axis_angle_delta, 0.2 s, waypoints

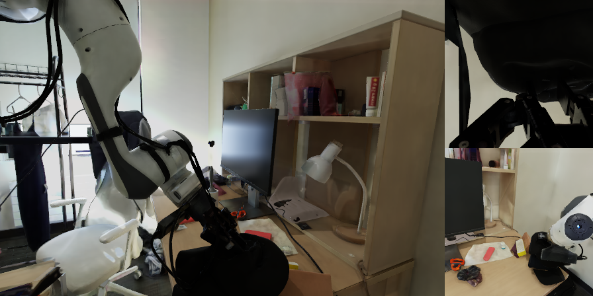R 531 -109 168, 45 -62 -64, 80 60 -3, 31. Camera 225 -489 483, 55 82 -15, 83 -55 2

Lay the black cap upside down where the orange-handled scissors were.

position: -1.0 2.3 3.3; rotation: -0.67 0.43 0.61 19.8; gripper: 0.0
